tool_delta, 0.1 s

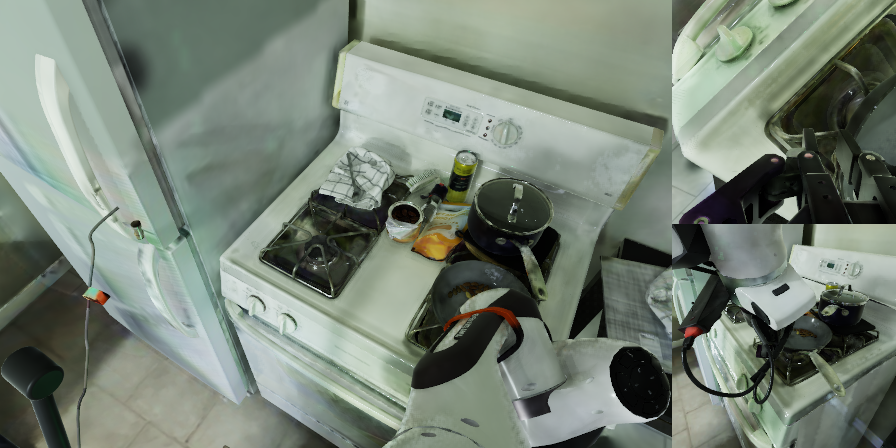R 295 745 298, -3 92 39, -28 -38 88, 22. Camera 853, 0 76 65, 100 0 0

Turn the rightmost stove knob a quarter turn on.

R520465484516508463501
